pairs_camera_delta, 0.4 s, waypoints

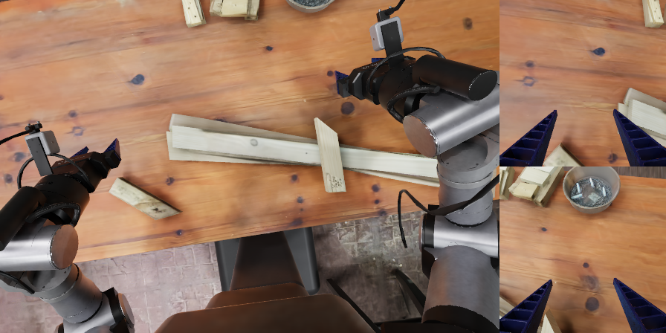R 229 -215 608, -21 -56 80, 94 -33 1, 83. L -342 -48 645, -2 -65 76, 96 -22 -16, 78. Camera 791, -3 3 -100

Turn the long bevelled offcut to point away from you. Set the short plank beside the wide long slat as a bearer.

R: position x=-9 y=+84 z=+32 rotation rx=-18.4 ry=+5.3 rz=+4.7 grip=-1 | L: position x=+19 y=+60 z=+36 rotation rx=-15.2 ry=+8.1 rz=-17.4 grip=-1
